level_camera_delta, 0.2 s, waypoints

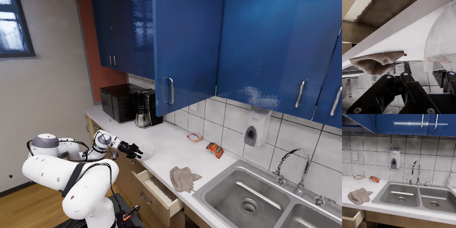R -222 774 1100, 88 48 -6, 14 -13 98, 38. Camera 1048, 0 38 93, 100 0 0

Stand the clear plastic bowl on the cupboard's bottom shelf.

R504505504501500499496
